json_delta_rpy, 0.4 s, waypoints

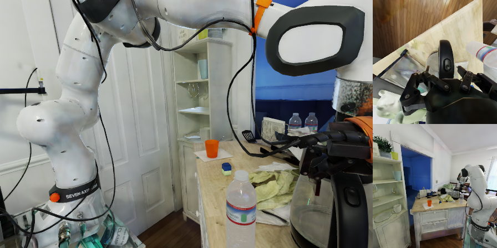R 614 268 176, -5 21 -98, -96 -28 -1, 87. Camera 615 -129 385, -69 70 -21, 72 69 -5

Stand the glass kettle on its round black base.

{"arm": {"position": {"x": 1.2, "y": -19.0, "z": 79.4}, "rotation": {"roll": 0.2, "pitch": 0.9, "yaw": -0.4}}}
